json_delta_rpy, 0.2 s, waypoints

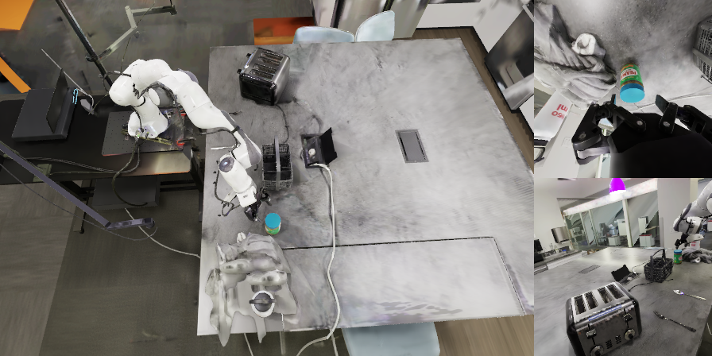R 583 -628 161, 40 -30 -87, 60 80 -1, 87. Camera 551 -1101 1447, 4 45 -89, 100 -9 0

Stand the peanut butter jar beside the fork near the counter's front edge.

{"arm": {"position": {"x": 5.7, "y": -4.0, "z": -14.0}, "rotation": {"roll": 0.2, "pitch": -0.1, "yaw": 0.0}}}
